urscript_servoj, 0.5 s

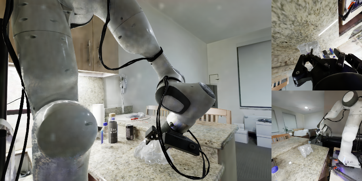R joints -10 -9 -10 -153 52 121 -102, 388 16 141, 12 69 -71, -75 54 39, 88. Camera -103 -344 381, 72 69 3, 69 -72 -3
servoj([-0.1734, -0.1605, -0.1828, -2.6660, 0.9047, 2.1139, -1.7796])
rq_move(0)

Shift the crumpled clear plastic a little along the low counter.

servoj([-0.1667, -0.1491, -0.1838, -2.6561, 0.8687, 2.1155, -1.7339])
